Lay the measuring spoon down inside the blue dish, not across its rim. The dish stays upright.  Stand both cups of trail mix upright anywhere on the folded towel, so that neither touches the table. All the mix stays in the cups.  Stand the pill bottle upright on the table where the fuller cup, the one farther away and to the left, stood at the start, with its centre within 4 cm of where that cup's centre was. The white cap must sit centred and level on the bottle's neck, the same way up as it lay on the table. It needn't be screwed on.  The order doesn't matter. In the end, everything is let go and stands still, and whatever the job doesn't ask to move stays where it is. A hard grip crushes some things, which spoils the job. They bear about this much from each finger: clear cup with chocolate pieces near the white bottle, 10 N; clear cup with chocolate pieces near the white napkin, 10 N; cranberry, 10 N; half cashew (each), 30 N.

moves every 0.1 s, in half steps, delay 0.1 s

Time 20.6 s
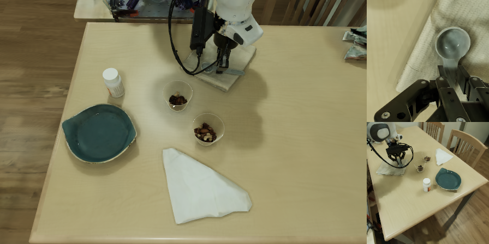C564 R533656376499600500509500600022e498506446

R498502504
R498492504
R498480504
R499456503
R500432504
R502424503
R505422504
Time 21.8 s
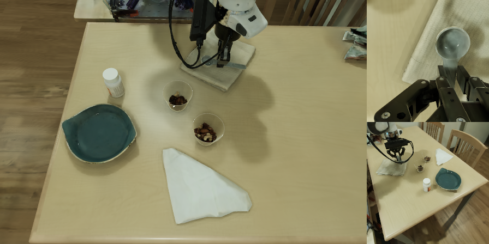C564 R532647375498600501510499599022e495502452

R503480510
R503482510
R501484509
R500490507
R499496503
hold
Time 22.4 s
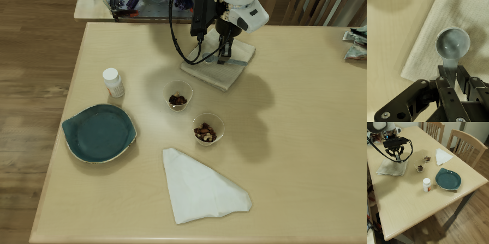C564 R532645377499600500509500600022e494501454

hold
R503504498
R503504498
R503504498
R501504497
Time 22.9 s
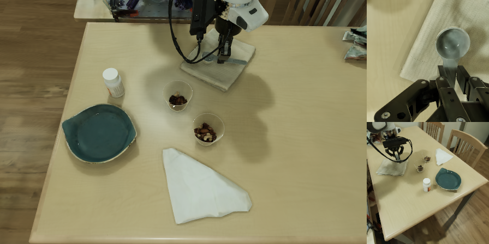C564 R532645377499600500509500600022e494501454

R501504497
R501504497
R501504497
R489498488
R477492481
R441476458500496500490
R413460437
R383450417500494500490
R366442408500492500490
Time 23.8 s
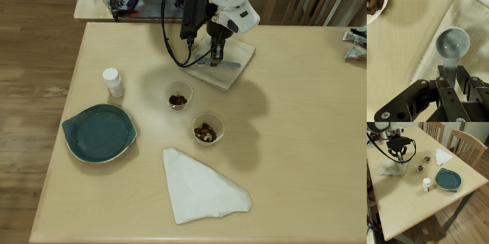C564 R521642370500600500507500600022e491501453

R360448405500492500490
R360458405500492500490
R362472404500492500490
R362488402500490500490
R362502397501490502490
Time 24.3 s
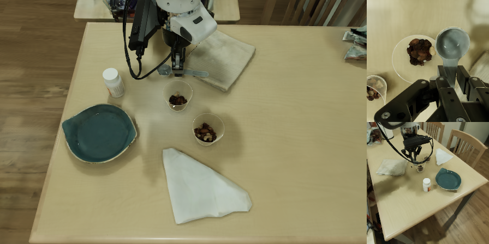C564 R493633353500600499502501600022e484502450

R362510393501490502490
R360512389501492502490
R360512385503492501490
R360518385503492501490
R359524383503490501490
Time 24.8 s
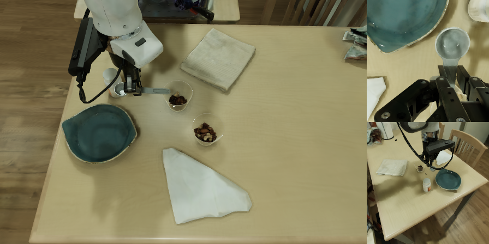C564 R466633336500600499497501600022e478509438

R363544387501490502490
R369564389501490502490
R400580410501492502490
R428590426503494501490
R463588448
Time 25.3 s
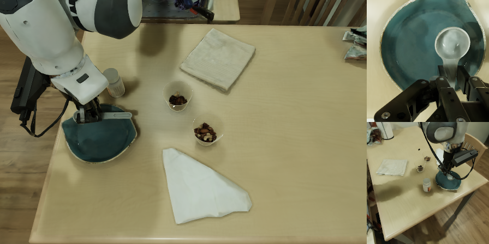C564 R443643321500600500492500600022e470521425

R484582461
R496560470
R499544475
R497524479
R495510480
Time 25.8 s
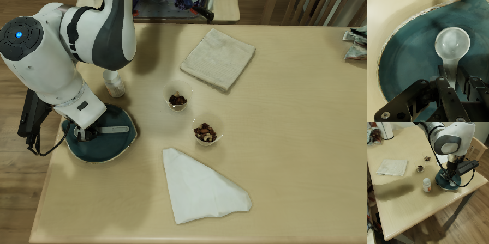C564 R441654319500600502491498600022e468530418

R496506481
R497506483
R497506483
R498506485
R496506486
R497506488
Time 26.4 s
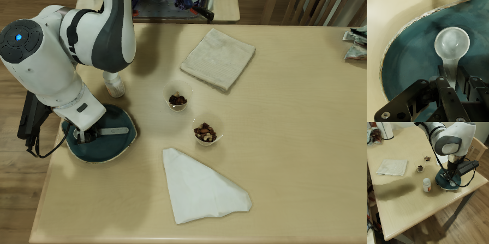C564 R441654317500600501491499600022e467531418

R498506492
R500504496
hold
hold
hold
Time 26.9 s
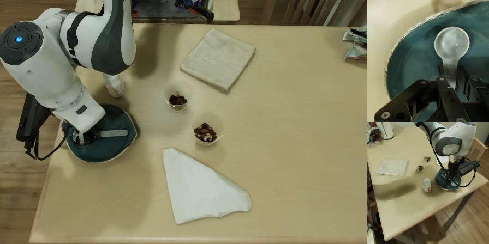C564 R440655316500600500491500600022e467532417

hold
R503500501500500500524
R503500501500500500524
R501500502500500500524
R499500503500502500516
R495496503501502502507
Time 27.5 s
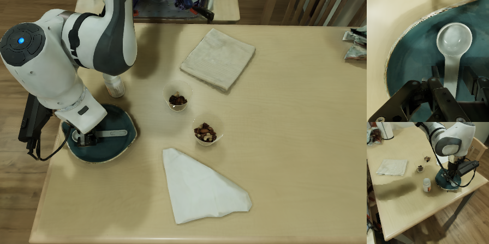C564 R441655316500600500490500600046e467532417

R495496503
R497496502
R497496502
R497496502
R497496502
R498496504
R499496503
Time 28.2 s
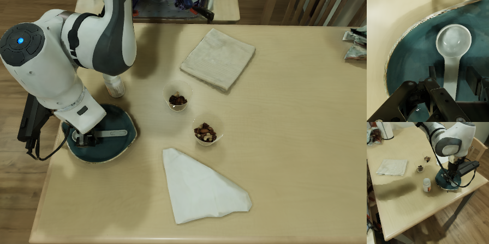C564 R441655316500600500491500600046e468532417

R501482502
R502466503
R521432516498496508500
R540402530497492515500
R584404558492486535500
R620416583487480549500
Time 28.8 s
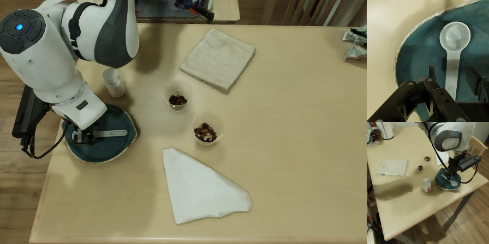C564 R443645315493600497489502599046e473526422

R647442602484476556540
R660464618484476556540
R654480623483476551539
R645488620482478549530
R639492614482478549521
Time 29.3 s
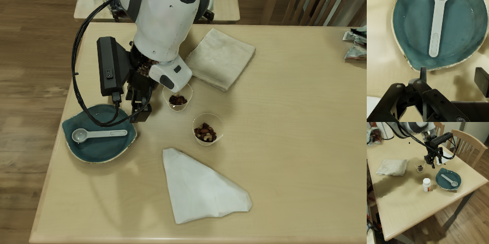C564 R473638329457589484473504596075e493513435

R637496606481476550512
R633498603483478554500
R630500598482478557500
R620504588481480555500
R613510576483480554500
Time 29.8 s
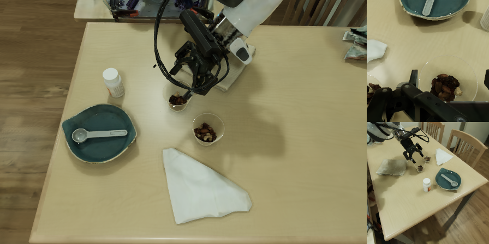C564 R504638349433565464456503590088e511511446

R584514553486484543500
R556514533488488535500
R525508507492494523500
R505500493495498515500
R495496487498498508500
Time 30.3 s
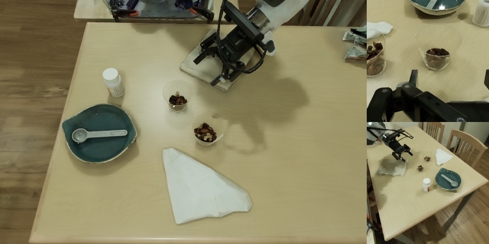C564 R515641357426552457450500587088e521515449

R493494488499498505500
R492494491
R493494492
R495496496
hold
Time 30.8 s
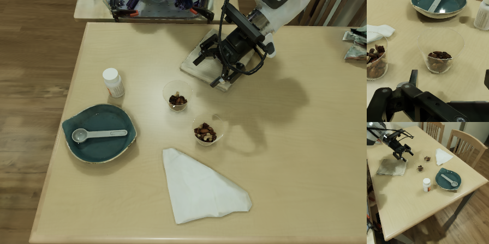C564 R514640355425550456450500586088e522515449

hold
hold
hold
hold
hold
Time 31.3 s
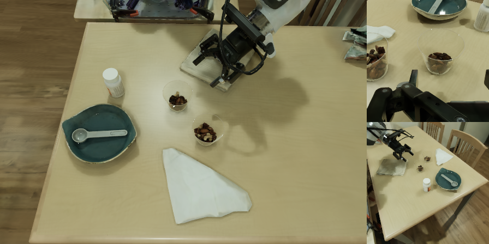C564 R514640355425550456449500586088e522516448

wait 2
R498516497
R498534492
R493568483
R489598476
R475598468
R463584459
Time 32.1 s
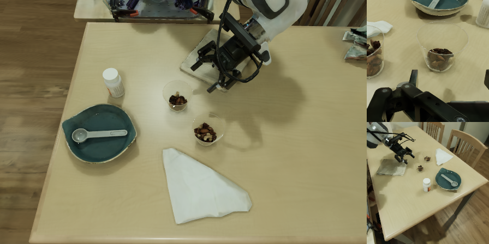C564 R511650354424549457450499586088e524521444

R451554455
R444530451
R442514455499500494500
R445508460499500494500
R459506468499498494500
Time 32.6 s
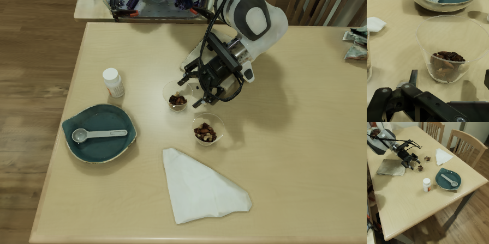C564 R500656346423548457451498587088e525527438

R471508478499498494500
R488508486499498494500
R498508492499498494500
R504508495499498494492
R504508495499498494492
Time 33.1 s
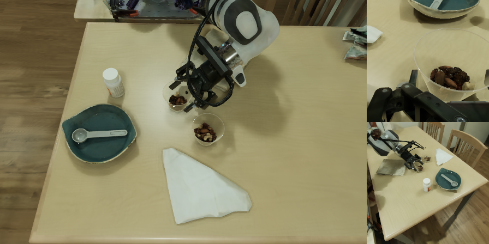C564 R495656344423548457451498587086e523527436

R504508495499498494493
R504508495499498494500
R502506496
hold
hold
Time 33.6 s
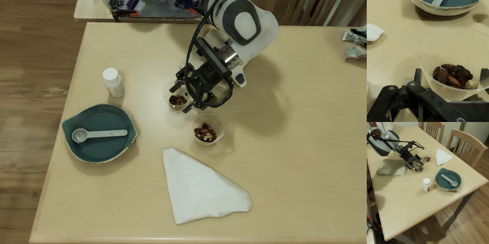C564 R496657343425550457450500587078e523527436

hold
R502498503
R500498504
R494488501
R490476499
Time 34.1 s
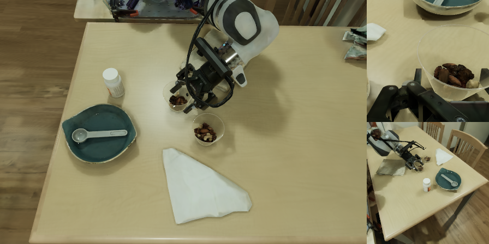C564 R496657343425549456450501586078e523527436

R487456498
R490436499
R495424503
R496418509
R495434515
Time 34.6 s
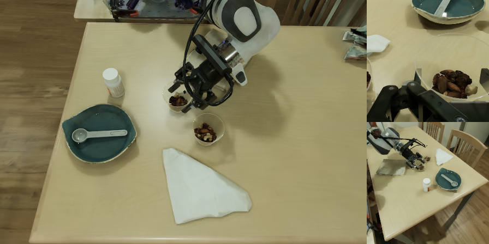C564 R495650340425549455450503587078e522524437

R494452517506500503500
R492468518505500504500
R491476517506500506500
R490480515506500506500
R492478514505500504500
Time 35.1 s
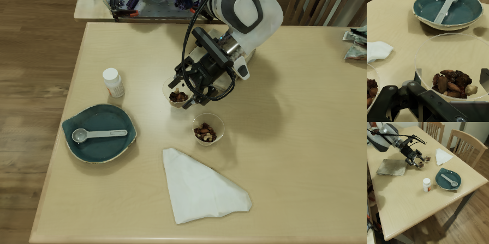C564 R495647341426550456450502586078e519520440

R495480512
R498484508
R501490506
R502498503
hold
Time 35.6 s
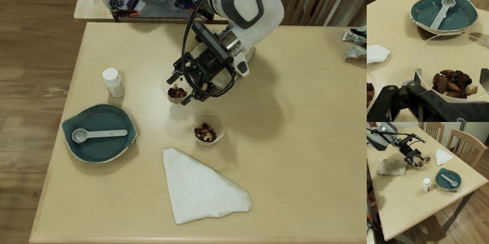C564 R495644343425550456449500586078e518518441

R499506498
R498506497
R498504497
R498504497
R500504496
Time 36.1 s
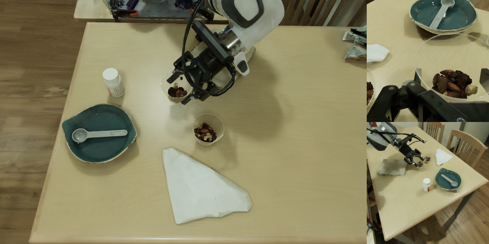C564 R494644343425550456450500586078e518518441

R501504497
R502502496
R502502496
R510496506
R516490516
R538476545
R556462574
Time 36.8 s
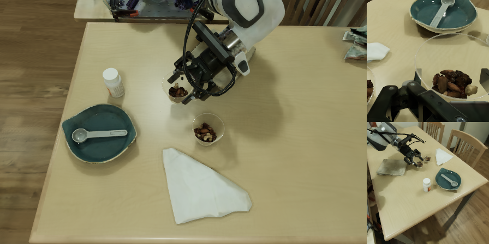C564 R496644344425550456449500586078e518517442

R574460605
R583462628
R583476639
R579488641
R568516629
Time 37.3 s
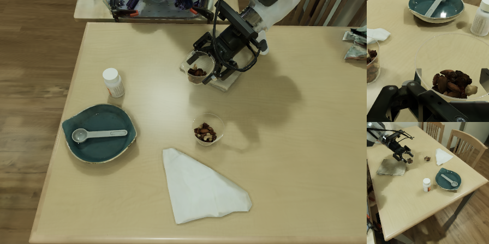C564 R513640362426549455448499585078e520513450

R560538616
R537552585497506499500
R519556556498506501500
R502556531498506501500
R497556518498508501500
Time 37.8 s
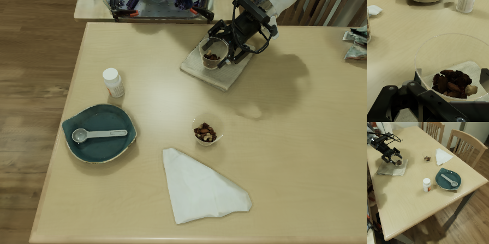C564 R522647377426550455447499585078e524514454

R498548508497508499500
R503542505496506498500
R506532503498506497500
R506524503498504497500
R508520502498504497500
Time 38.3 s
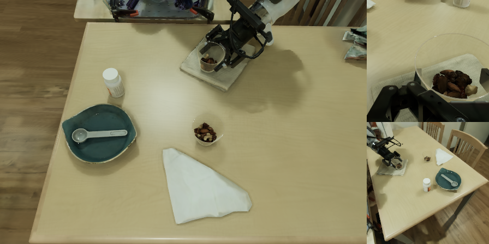C564 R521651378425548455448498585078e527517452

R506516503499504494500
R506516503499504494500
R505516504500504496500
R504514502
R503510501
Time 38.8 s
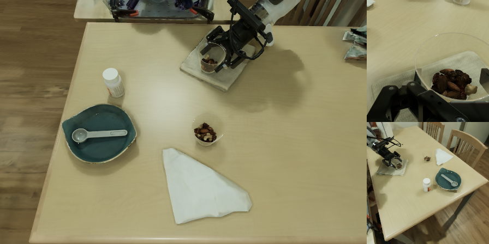C564 R521653378425549456449499586078e527518452

R502508499
hold
hold
hold
hold
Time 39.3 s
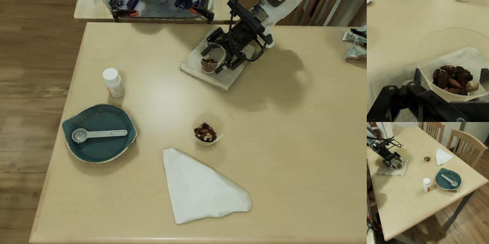C564 R522654378425550456449499586078e528518452

hold
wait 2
R509488508500500500509
R522478515500500500509
R544454528500500500507
R562432540
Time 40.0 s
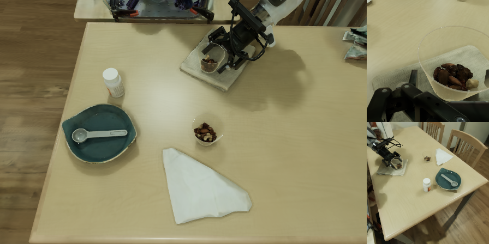C564 R524654379426550456450500586088e528517453

R560392539
R549362537500502504500
R526360481
R507370429504506502500
R494408377504508502500
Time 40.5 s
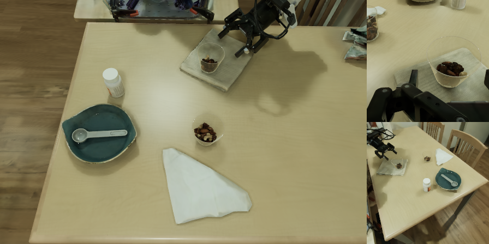C564 R536635380426550455450503586088e525513457

R486446347505508504500
R485474331504508507500
R495494323504506507500
R505512317502504508500
R510522314504502507500
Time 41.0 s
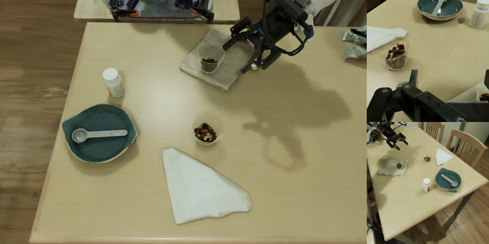C564 R533626351424551460455502589088e524518449

R512554332504502507500
R512580352503504505500
R511588399505504504500
R511584436
R512556465
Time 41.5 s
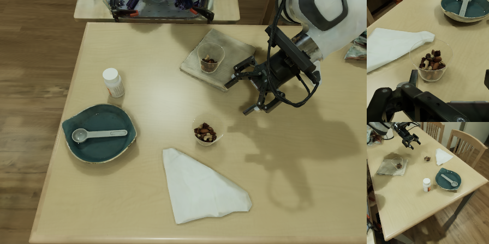C564 R533637328422550462457501590088e529534436

R510528481
R505508488
R500498493
R497498495
R494500497
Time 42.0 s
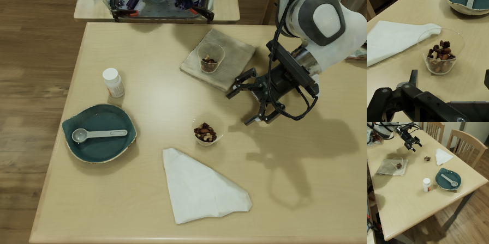C564 R535641326422549462457501590088e531540433

R495502499
R496502500
R499504503
R500502504
R500500504
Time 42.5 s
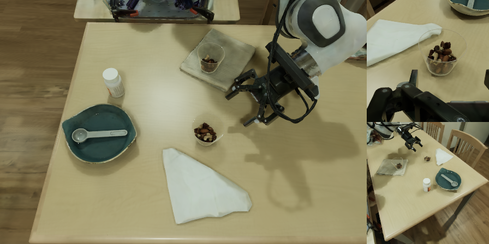C564 R535641325422550463457500590088e531540432

hold
hold
hold
hold
hold
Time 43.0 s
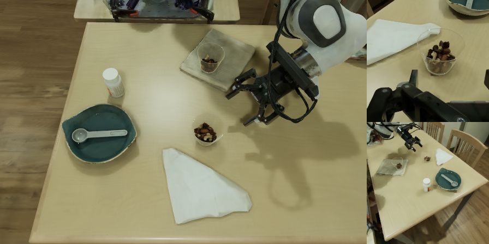C564 R535641325421550463457499590088e531542432

R498516497
R499532494
R494568485
R491596477
R475592468
R462578462495500496500
R449550456494500494500
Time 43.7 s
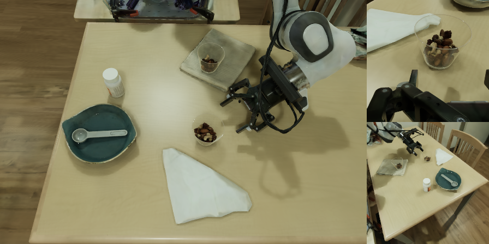C564 R530654324420549465458496591088e531548428

R443524452493498495500
R443506452493496495500
R444500454492494498500
R457500465494492497500
R467502475495492499500
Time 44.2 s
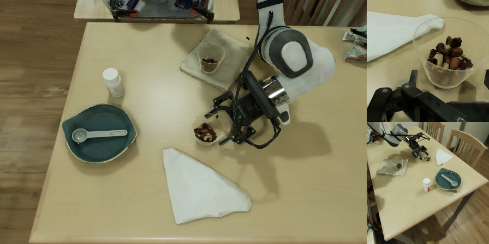C564 R519657317420550467461498592088e528551424

R482502485496492500500
R492502491496492500500
R499500494497492499492
R500500493497492499492
R500500493497492499493
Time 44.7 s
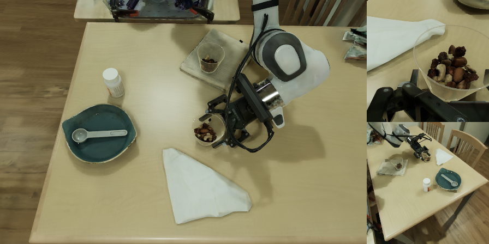C564 R516657316420550467461498592079e527551423

R500500493497492499500
R500500496497492499500
R497498499497496499500
R499494503
R500492504
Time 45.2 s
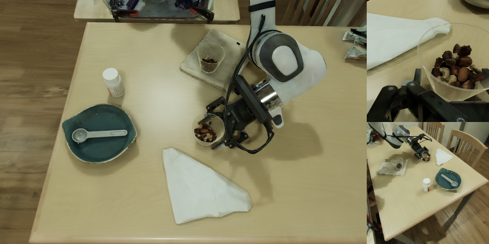C564 R516658315421550464457499590079e527551424

R502492503
R502494503
R496484500
R491476496
R488458495
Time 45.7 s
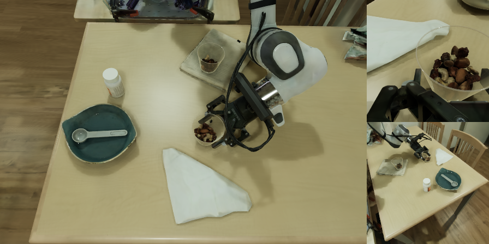C564 R516656315421550463458500591079e526549424

R488444495
R492438498
R496436500
R498456504
R496474505
